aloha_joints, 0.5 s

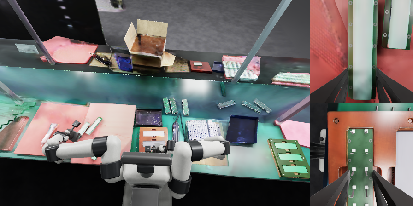R joints -45 55 -97 -126 13 37 -14, 191 -31 47, -4 42 -90, 100 7 -1, 39. L joints -25 85 -56 -72 54 4 -35, 305 556 43, 35 -16 -92, -39 -92 1, 43. Camera -154 -23 1235, 56 0 -83, 4 -100 3
[-0.434, 1.476, -0.986, -1.262, 0.936, 0.064, -0.611, 0.48, -0.784, 0.952, -1.691, -2.200, 0.230, 0.645, -0.237, 0.43]

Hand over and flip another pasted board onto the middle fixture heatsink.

[-0.527, 1.600, -1.032, -1.402, 0.978, 0.131, -0.637, 0.36, -0.866, 1.014, -1.698, -2.315, 0.266, 0.686, -0.258, 0.45]
